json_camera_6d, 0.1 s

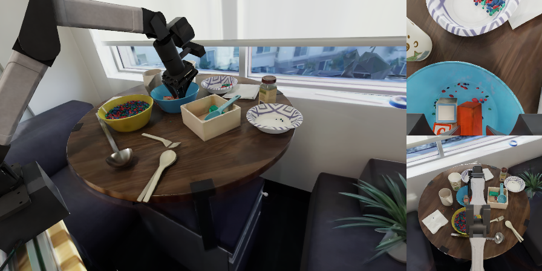R -90 -135 702, 29 53 80, 67 48 -56, 36. Camera 335, -10 -81 -58
{"arm": {"position": [-0.090, -0.135, 0.702], "rotation": [0.682, -0.700, 0.211, 0.671, 0.484, -0.562], "gripper": 0.036}}

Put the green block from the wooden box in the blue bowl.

{"arm": {"position": [-0.090, -0.137, 0.700], "rotation": [0.669, -0.713, 0.210, 0.682, 0.475, -0.556], "gripper": 0.037}}
